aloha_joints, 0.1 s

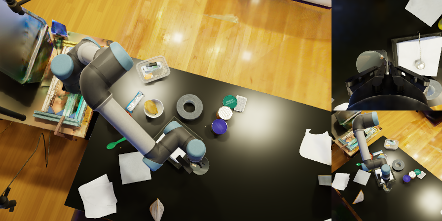R joints -211 -45 70 -121 -90 94, 742 -286 163, 9 -6 -99, -82 57 -10, 5. Camera 616 -389 1405, -5 25 -97, 97 22 0
[-3.677, -0.780, 1.217, -2.115, -1.577, 1.645, 0.05]

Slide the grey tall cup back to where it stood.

[-3.677, -0.781, 1.216, -2.114, -1.577, 1.645, 0.00]
